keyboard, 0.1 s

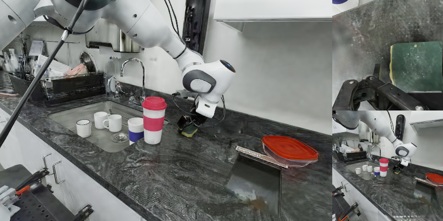R 125 358 692, -26 91 31, 82 4 58, 87. Camera 520, 3 36 93, 100 -8 0

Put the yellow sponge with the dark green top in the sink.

> r1 x40
